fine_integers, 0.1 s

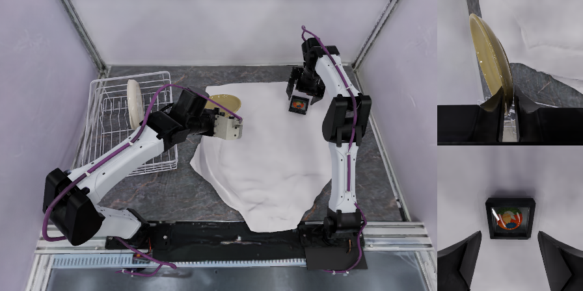R 514 -280 57, 26 -9 -96, -30 -95 0, 82. L 316 75 210, 54 -51 -67, -75 8 -66, 9. Camera -160 47 890, 49 0 -87, -1 -100 -1
51437,-27952,5734,30303,-4657,4262,8172,31634,7453,21036,-16483,22032,-12086,912

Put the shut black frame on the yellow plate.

51244,-27841,5735,30304,-4610,4174,8202,33101,-356,17029,-13269,22360,-12562,0
